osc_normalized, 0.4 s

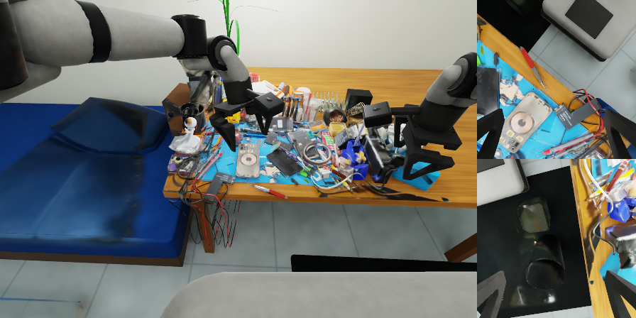R 391 -268 219, 0 0 -100, 97 -26 0, 89. L 468 40 205, -28 -20 -94, -60 80 1, 89. Base. Camera 65 62 561, 69 0 -72, 0 -100 0

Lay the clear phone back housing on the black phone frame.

[0.000, 0.000, 0.000, 0.000, 0.000, 0.000, -0.97, 0.000, 0.000, 0.000, 0.000, 0.000, 0.000, -0.98, 0.124, -0.002, 0.000]
